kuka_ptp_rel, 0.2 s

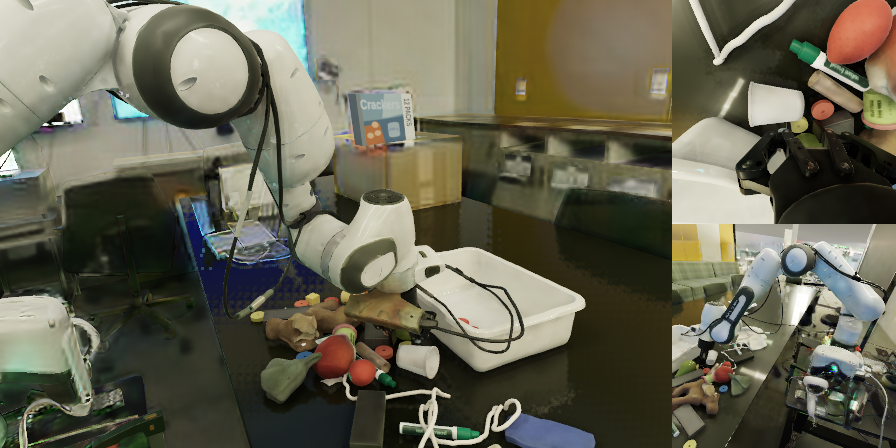R joints 10 57 10 -96 0 167 -23, 674 248 27, 22 20 -95, -62 79 3, 43. Camera 268 -431 528, 36 89 -30, 92 -39 -7

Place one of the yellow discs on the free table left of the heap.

PTP_REL {A1 -0.03, A2 -0.07, A3 0.04, A4 -0.05, A5 0.01, A6 -0.06, A7 -0.01}
GRIP(42.9)
